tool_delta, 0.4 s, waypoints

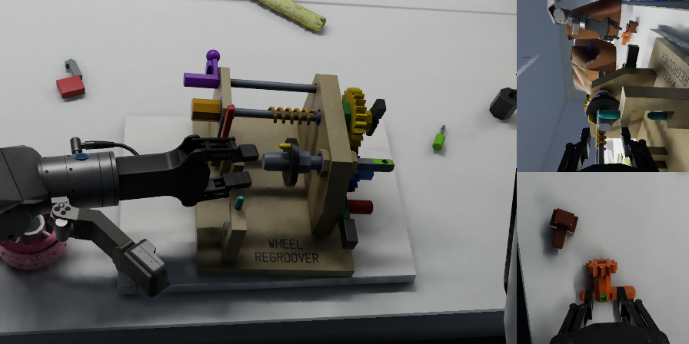R 599 697 488, -37 92 13, -10 -18 98, 30. L 105 634 454, 97 1 25, 2 99 -10, 38. Camera 750, 16 81 57, 98 -19 0

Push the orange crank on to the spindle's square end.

R498498509500500500501 L500499508501500500501
